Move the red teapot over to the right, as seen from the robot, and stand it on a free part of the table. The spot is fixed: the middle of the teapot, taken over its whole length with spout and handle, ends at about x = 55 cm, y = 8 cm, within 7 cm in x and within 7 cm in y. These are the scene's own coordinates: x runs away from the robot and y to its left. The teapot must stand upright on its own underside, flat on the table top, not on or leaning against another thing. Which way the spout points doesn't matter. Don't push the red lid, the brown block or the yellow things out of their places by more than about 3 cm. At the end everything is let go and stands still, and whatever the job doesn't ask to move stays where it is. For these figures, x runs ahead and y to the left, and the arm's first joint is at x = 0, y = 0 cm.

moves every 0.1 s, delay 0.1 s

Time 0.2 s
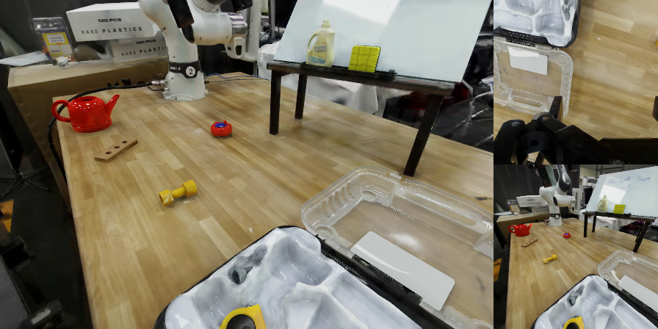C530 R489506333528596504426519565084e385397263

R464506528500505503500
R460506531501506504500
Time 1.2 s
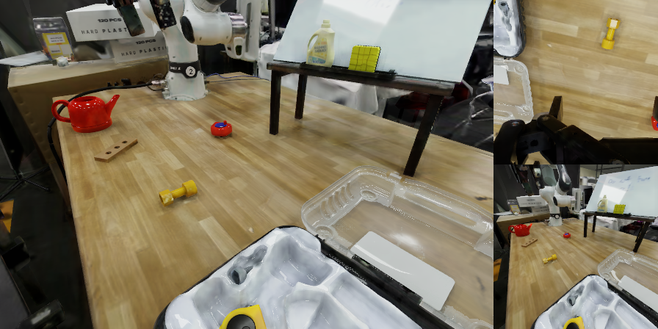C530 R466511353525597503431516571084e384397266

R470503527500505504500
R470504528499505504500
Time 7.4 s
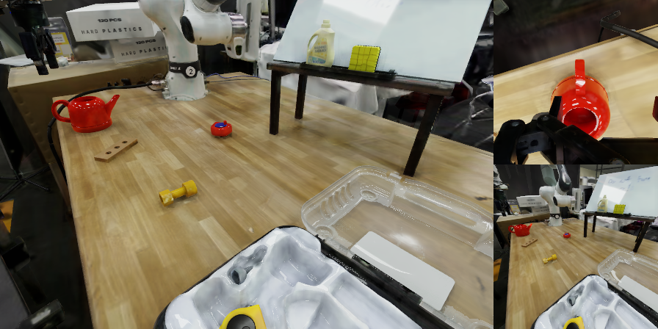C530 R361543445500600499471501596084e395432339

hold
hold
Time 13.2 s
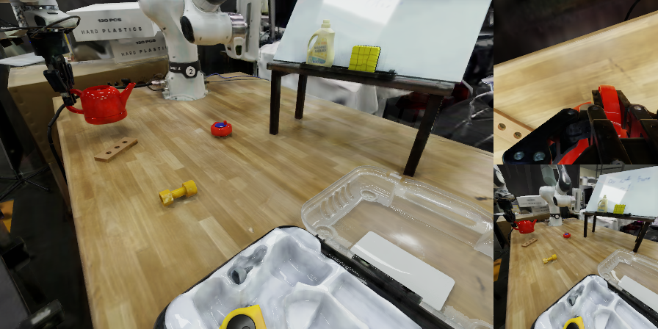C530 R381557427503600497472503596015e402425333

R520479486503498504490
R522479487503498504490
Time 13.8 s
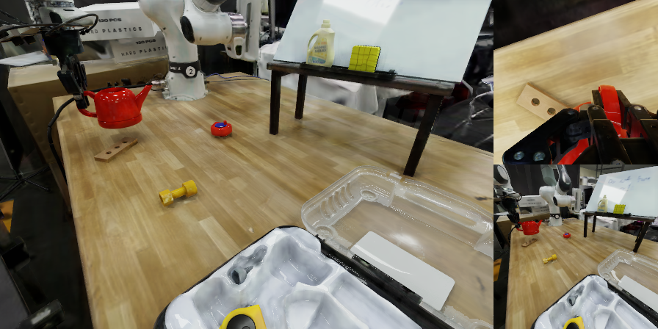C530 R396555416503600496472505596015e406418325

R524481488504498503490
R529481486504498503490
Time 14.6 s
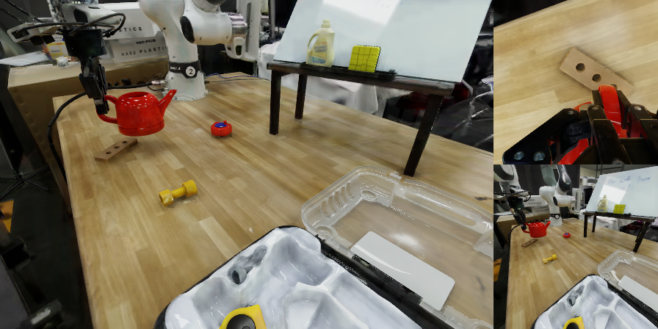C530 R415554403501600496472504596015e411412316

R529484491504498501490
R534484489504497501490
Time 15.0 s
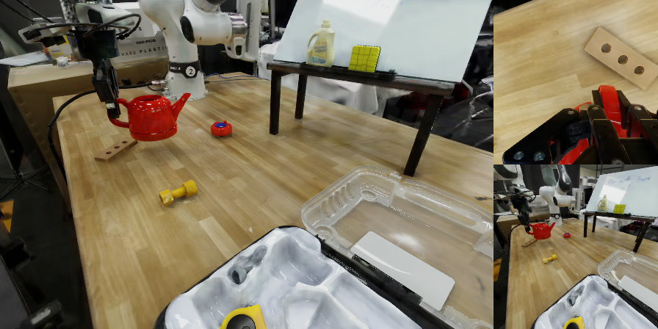C530 R425554396501600495472505596015e413410312

R529485495505497501490
R529485495505498501490
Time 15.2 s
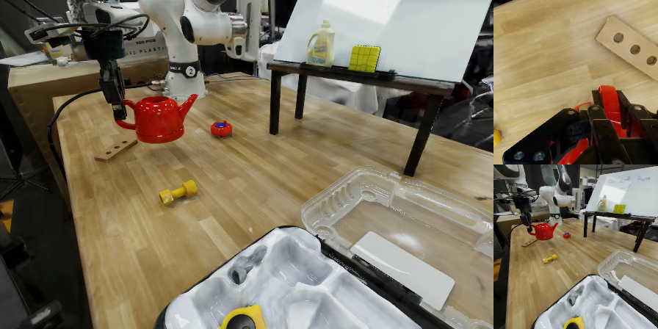C530 R428554393500600496472504596015e413410310

R527485497505498501490
R520485501505497500490
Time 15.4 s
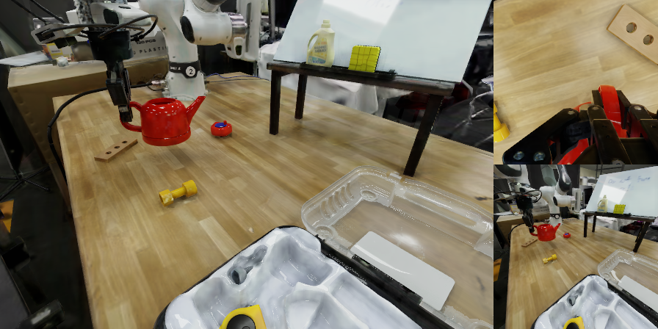C530 R434554390500600496472504596015e414409308

R516485504504497500490
R513485506504497500490
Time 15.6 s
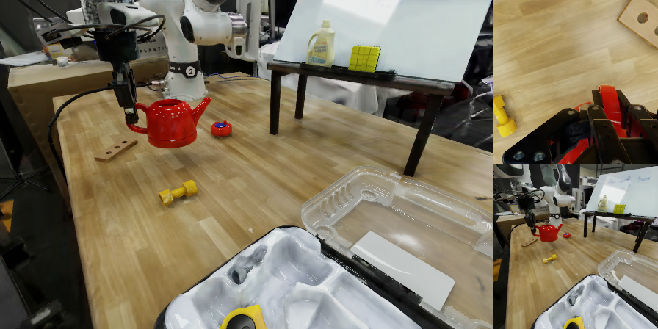C530 R437554387500600496472504596015e415408307

R512486508505497500490
R511486508505497500490
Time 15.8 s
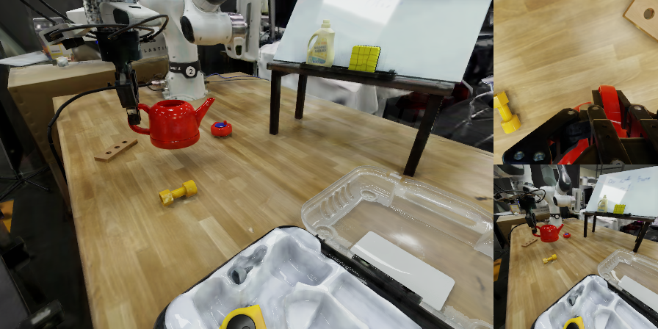C530 R439554386500600496472504596015e415408307

R510486509505498500490
R510486509504498500490
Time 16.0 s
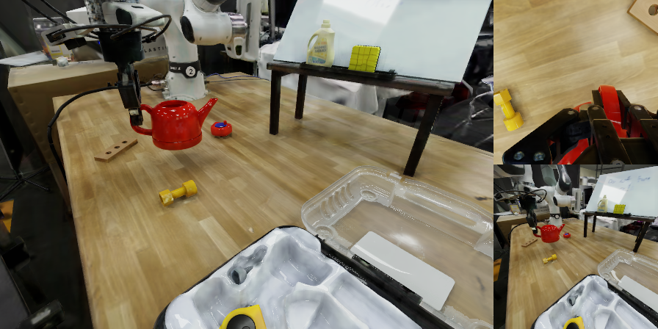C530 R440554385500600496472504596015e415408306

R510486510504498500490
R510486510505497501490
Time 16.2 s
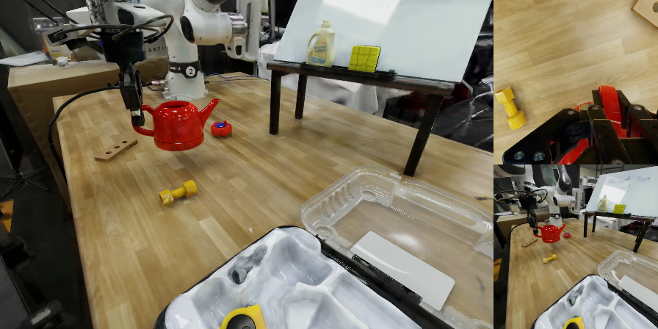C530 R442554384500600496472504596015e415408306

R508486511505497501490
R506486512505497500490
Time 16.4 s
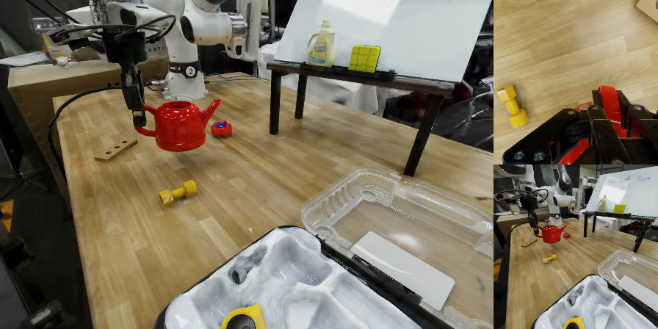C530 R443554384500600496472504596015e416408305

R504486514504497500490
R502486515504497500490
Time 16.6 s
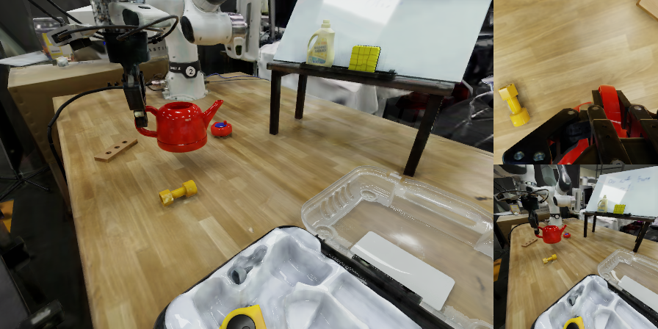C530 R444554383500600496472504596015e416408305

R502486515504497500490
R502486515504497500490
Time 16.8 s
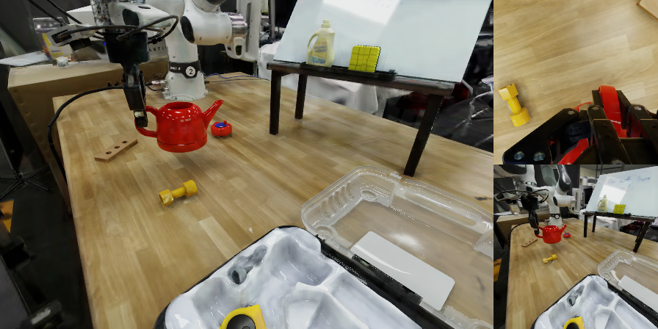C530 R444553383500600496472504596015e416408305

R501487514504498500490
R500490512503499500490
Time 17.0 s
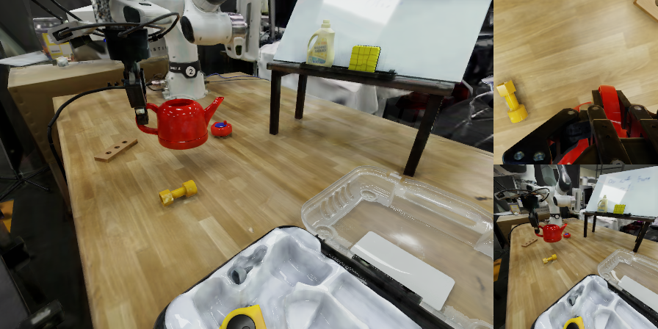C530 R444552384500600497471503596015e415407305

R499495509
R499499505
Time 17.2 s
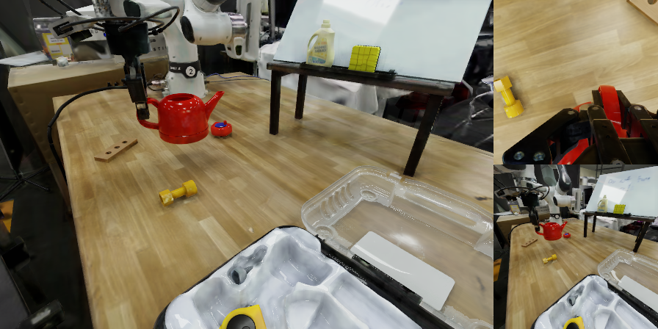C530 R444550386500600500470501595015e415407304

R500502502
R500503500
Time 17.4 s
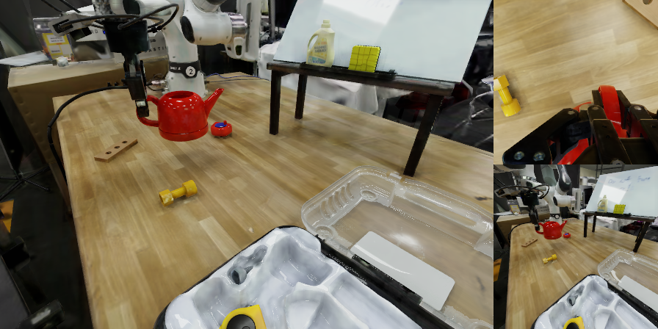C530 R444549387500600500470500595015e414407304

R501503500
R500503500
R500503500
R500503501
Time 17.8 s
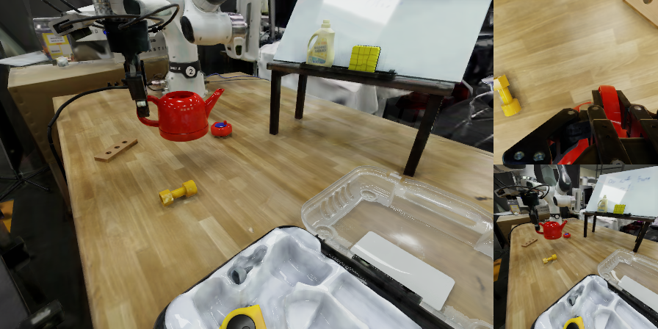C530 R444549387500600500470500595015e414407304

R500502501
hold
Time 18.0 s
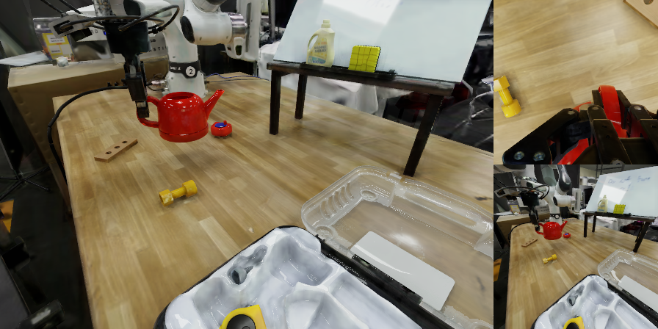C530 R444550387500600500470500595015e415407304

hold
hold
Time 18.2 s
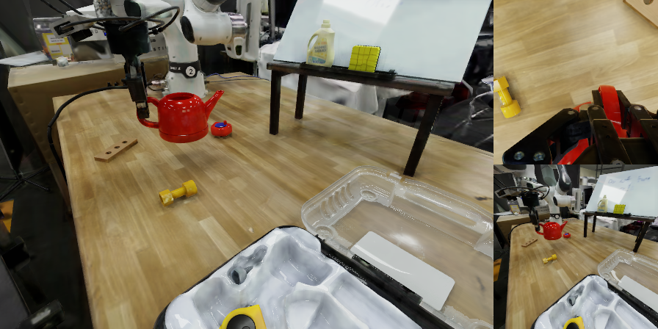C530 R444550387500600500470500595015e415407304

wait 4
R505506496
R511512492
R513523491
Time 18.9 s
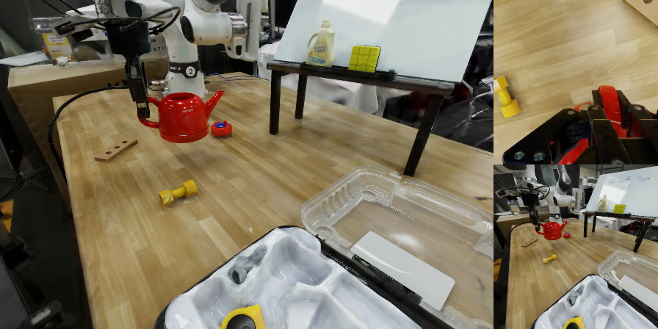C530 R444550387500600500470500595015e415407304

R513530492
R510532493
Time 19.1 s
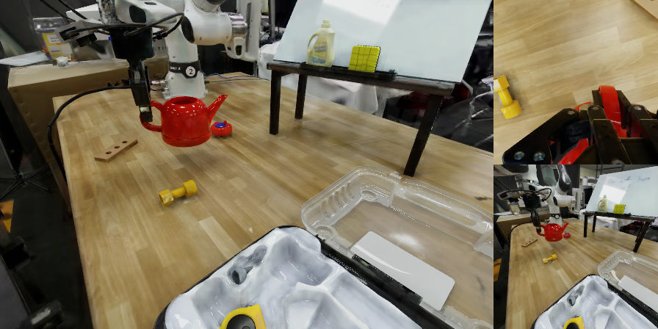C530 R446553386499600500471500596015e417408305

R508529495
R507524497
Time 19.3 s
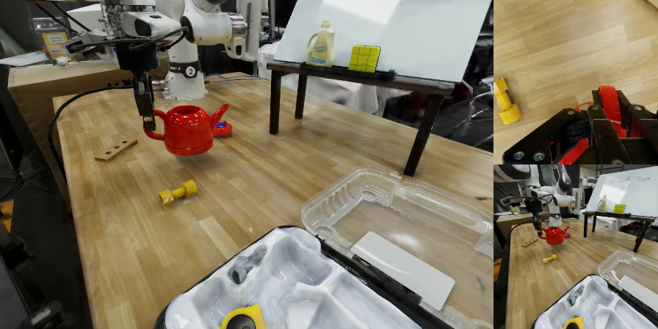C530 R447558385498600500471499596015e420410307

R506519499
R505515500
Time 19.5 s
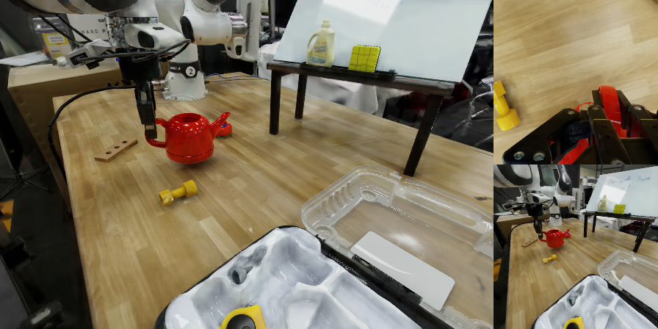C530 R447561384497600500470499596015e421412309

R505512500
R504511501499500497490
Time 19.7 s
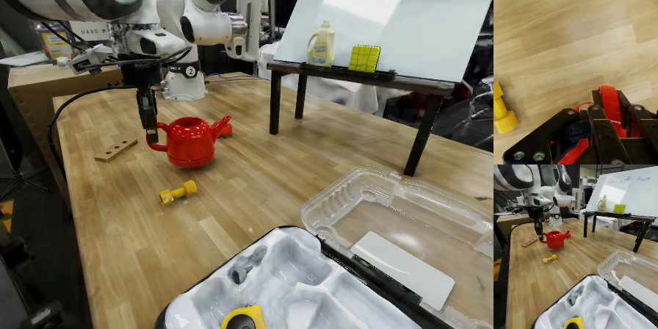C530 R447563384497600500470499595015e423413310

R504510501499500497490
R503509501499500497490
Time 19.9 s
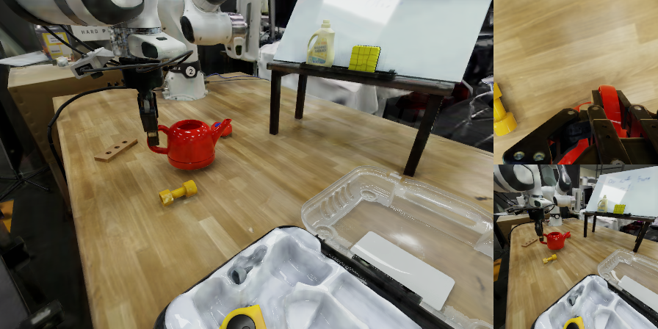C530 R448565384497600500470499595015e423414311

R503508501500500497490
R503508500500500497490
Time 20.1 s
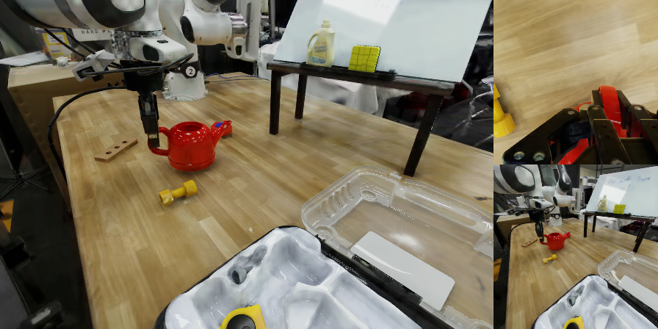C530 R448566384497600500469499595015e424414311

R503506500500501497490
R503504500499501497490
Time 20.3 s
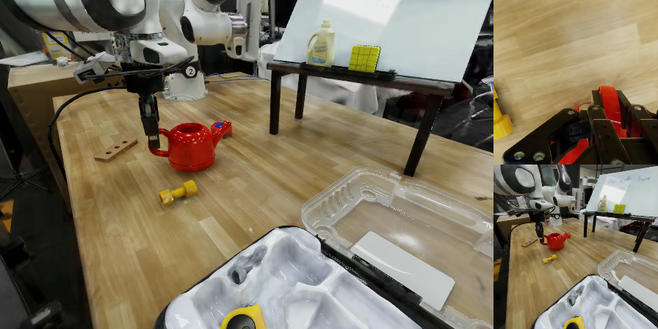C530 R448566384497600500469499595015e424415312

R503504499499501497490
R503504499499500497490
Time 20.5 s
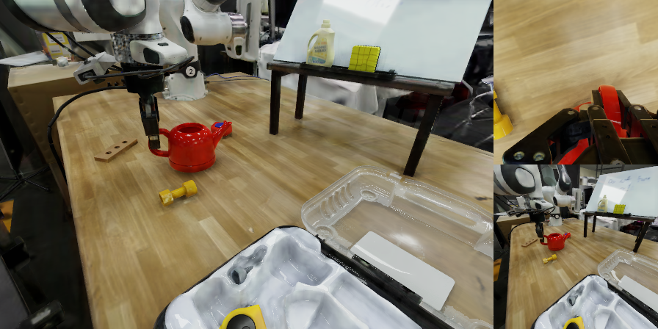C530 R448567384497600501470498595015e424415312

R503503499499500497490
R503503499499500497490
R502503499
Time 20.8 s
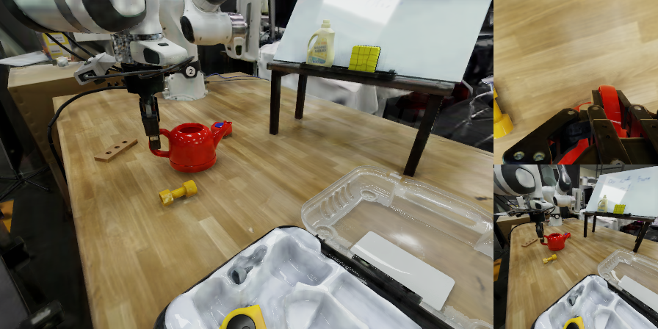C530 R448567384498600500469499595015e424415312

R501502500
hold
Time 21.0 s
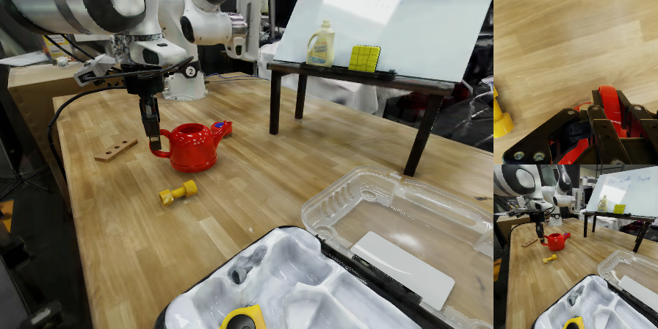C530 R448567384499600500469500595015e424415313

hold
hold
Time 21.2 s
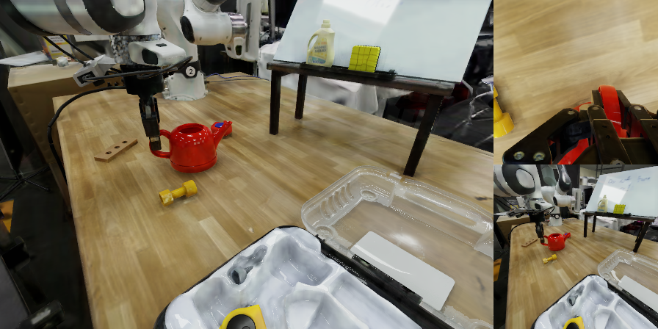C530 R448567384500600500470500595015e424415313

hold
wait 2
R500500499500500500540
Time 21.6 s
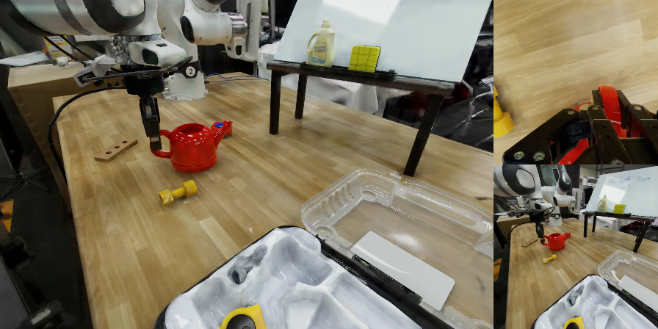C530 R448567384500600500470500595015e424415313

R500500499500500500540
R500497499500500500540
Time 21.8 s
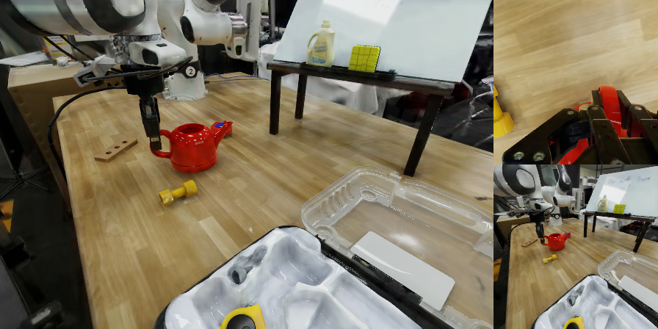C530 R448567384500600500470500595020e424415313

R499495500500500500540
R499479500500500500540
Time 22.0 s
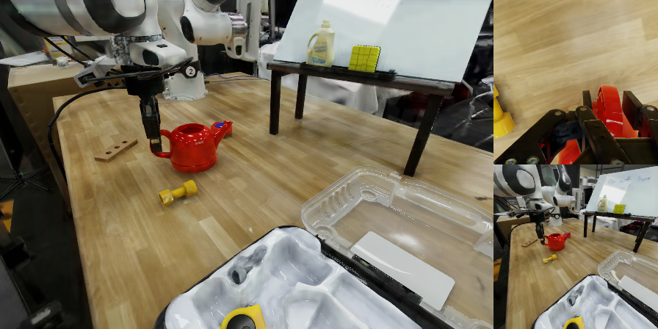C530 R449568384500600500470500595037e424415313

R499464500500500500540
R498444499500500500534
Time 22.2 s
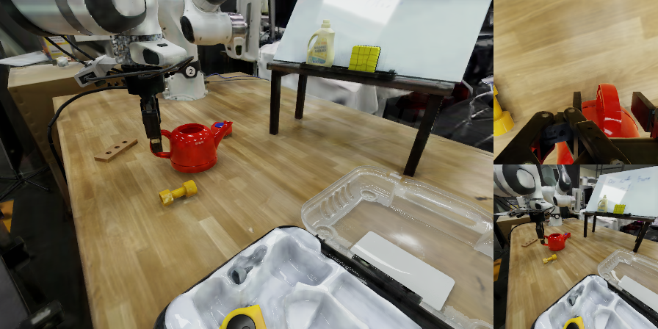C530 R449567385500600500470500595054e423415312

R496428496499500501526
R494429492498500501517
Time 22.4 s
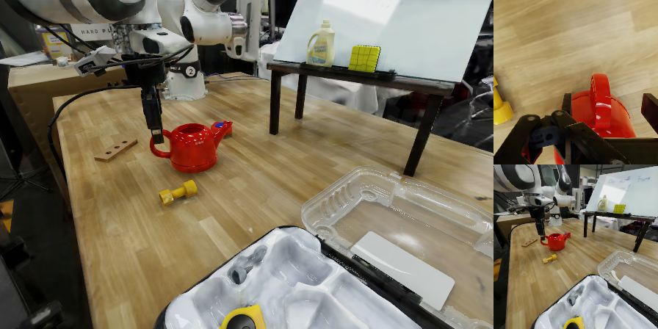C530 R450561387501600501470499596071e421412310

R493436489498499502508
R491457486498499502500
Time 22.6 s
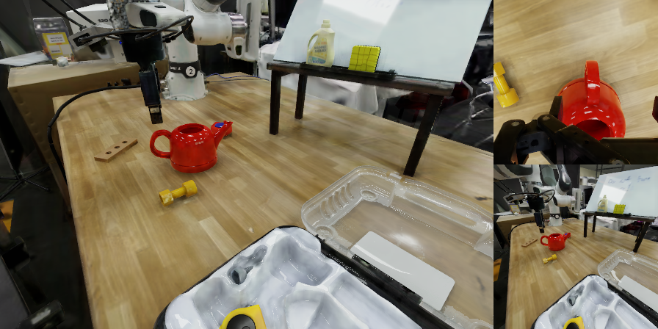C530 R451551388502600502471499596084e417408305

R490476485498499503500
R489489485497499503500
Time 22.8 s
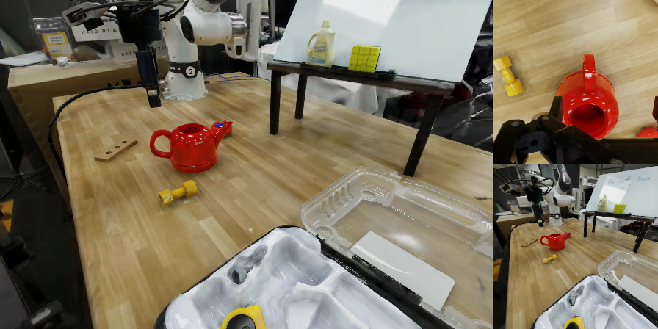C530 R451545388503600502471499596084e414406302

R489495486497499504500
R490496487498499504500
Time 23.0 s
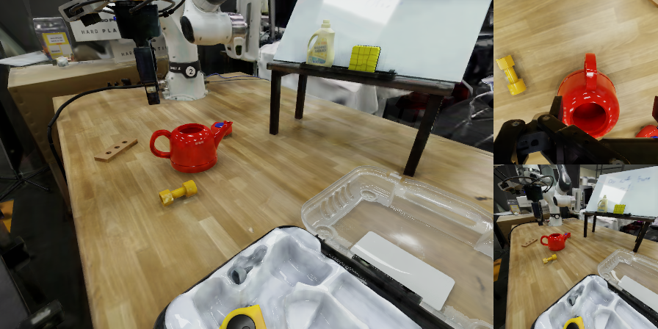C530 R451543387503600502471499596084e413405301

R490495489498499503500
R492494490499499502500
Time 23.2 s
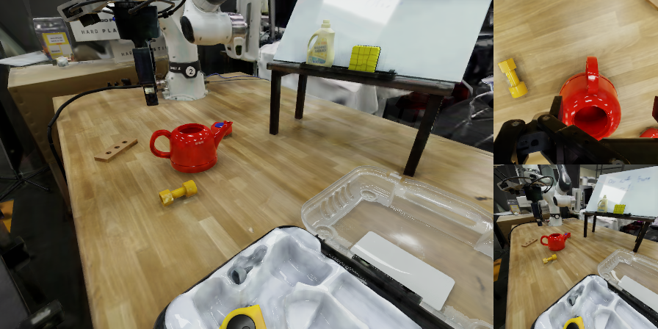C530 R450544386501600501471500596084e413405301

R495494493
R497495496
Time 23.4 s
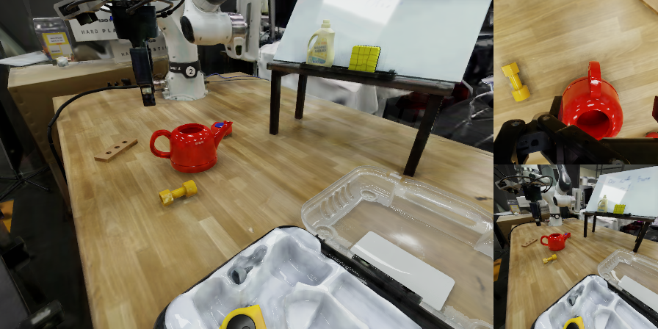C530 R449543385500600500470500596084e413405300

R499497498
hold
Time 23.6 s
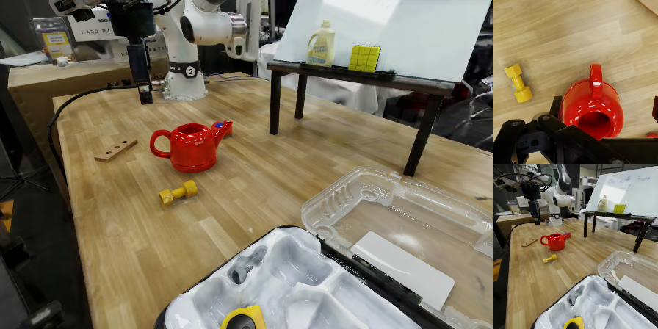C530 R448542384500600500470500595084e412404299

hold
R501502501
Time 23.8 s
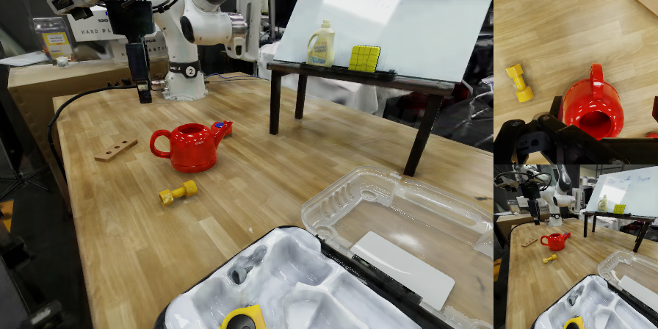C530 R448542384500600500470500595084e411404299

R501502502
R501502502
R501502502
R501502502
R501502502
R501502502
R501502502
R501502502
R501501502
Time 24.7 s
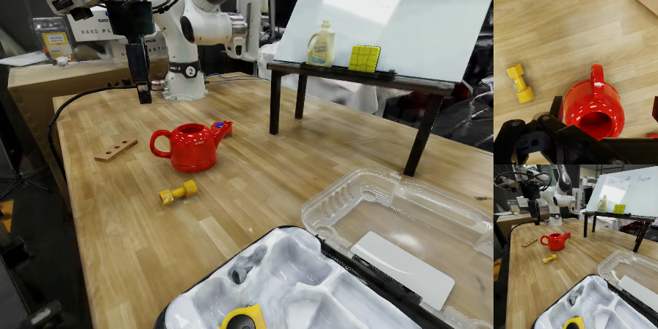C530 R448542384500600500470500595084e411404299

R501501502
R501500503
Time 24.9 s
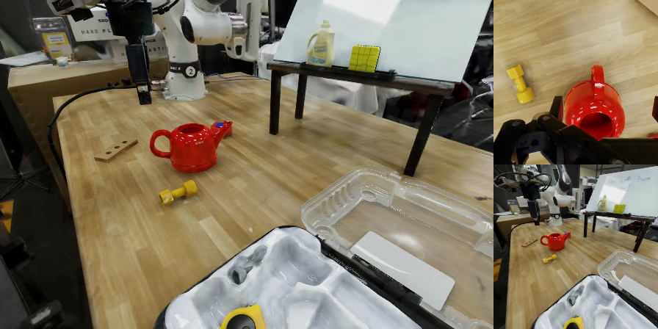C530 R448542384500600500470500595084e411404299

R501500503
R501500503
R501500502
hold
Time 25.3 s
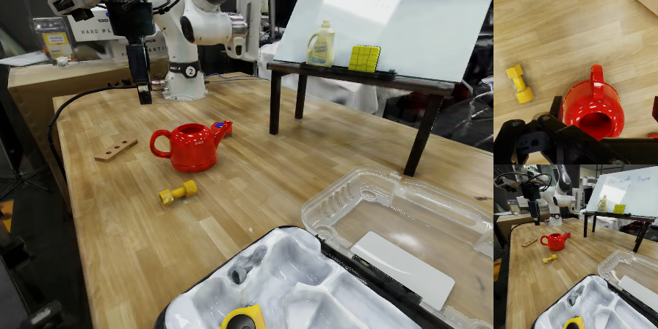C530 R448542384500600500470500595084e412404299

hold
hold
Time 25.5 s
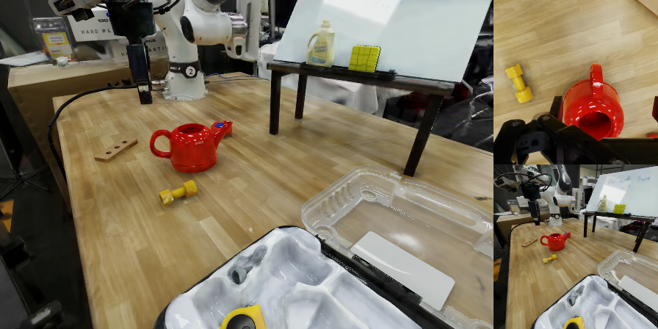C530 R448542384500600500470500595084e412404299

done
